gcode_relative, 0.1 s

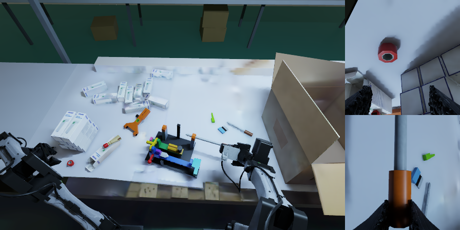R 360 -259 118, 73 31 -61, 67 -20 71, 20. L 291 569 89, 33 -28 -90, 77 64 8, 57. Camera -53 -8 872, 62 3 -78, 4 -100 -1

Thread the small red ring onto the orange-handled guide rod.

T1 G91 G1 X0.0 Y0.0 Z0.0 A0.0 B0.0 C0.0 S0.0
T2 G91 G1 X-0.1 Y0.4 Z0.4 A0.0 B0.0 C0.0 S57.6
